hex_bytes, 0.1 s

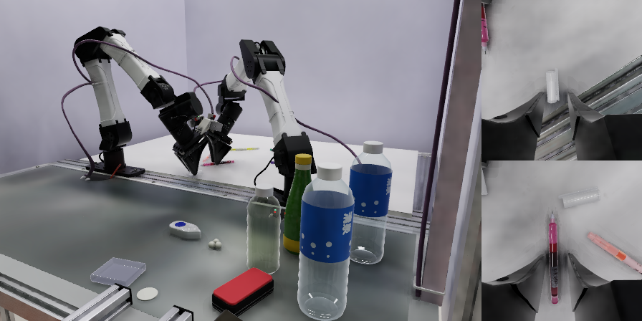R -91 305 1170, -52 82 -23, -41 -1 91, 30. L -146 302 1048, 48 84 26, 47 0 -88, 32. Camera 325, 0 26 97, 100 0 0

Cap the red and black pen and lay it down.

8068087FB800800800A7980F8087FB7FA80B7F89FA
